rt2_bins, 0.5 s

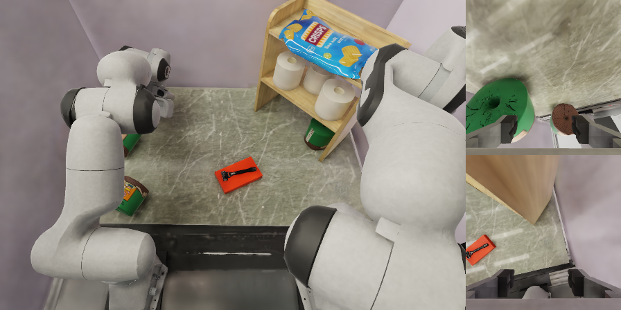R 324 -428 395, 0 1 -100, -24 -97 -1, 60. L 563 350 106, -73 25 -64, -40 -91 11, 59. Camera -102 18 952, 51 -3 -86, -1 -100 3

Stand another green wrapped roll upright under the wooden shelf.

0 128 128 128 128 128 128 59 135 140 127 133 133 135 62
